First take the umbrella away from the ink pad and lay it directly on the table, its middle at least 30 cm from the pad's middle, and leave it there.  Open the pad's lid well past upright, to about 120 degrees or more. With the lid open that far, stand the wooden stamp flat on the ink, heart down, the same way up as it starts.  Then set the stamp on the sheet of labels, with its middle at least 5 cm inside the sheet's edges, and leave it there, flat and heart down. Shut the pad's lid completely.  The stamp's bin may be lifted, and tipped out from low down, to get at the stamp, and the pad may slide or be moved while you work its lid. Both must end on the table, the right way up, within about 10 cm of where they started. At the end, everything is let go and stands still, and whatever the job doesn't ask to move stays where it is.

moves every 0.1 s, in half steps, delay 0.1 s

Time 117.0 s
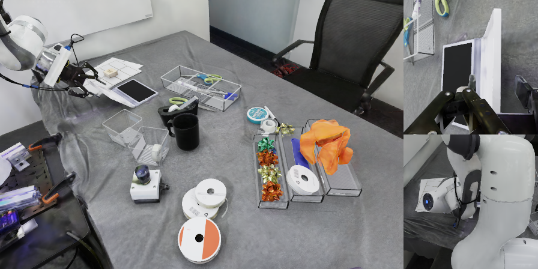C543 R393634463571569513448564444046e360484401

R500498500500500500460
R498498500500500500470
R498498500500500500480
R498498500500500500490
R498498500500500500490
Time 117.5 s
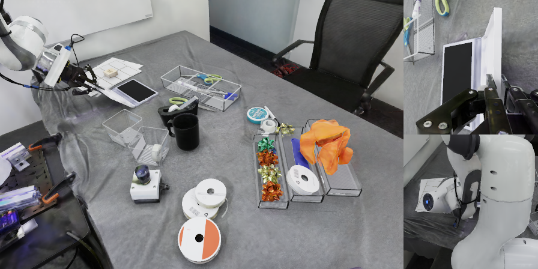C543 R393634463571569513448564444011e361484401

R498498500500500500490
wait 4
R504490506494500508490
R510484510486502516490
R516476516477502524490
R522472516473500527490
R526470519471500529490
R528472517471500529490
R526474519473500529490
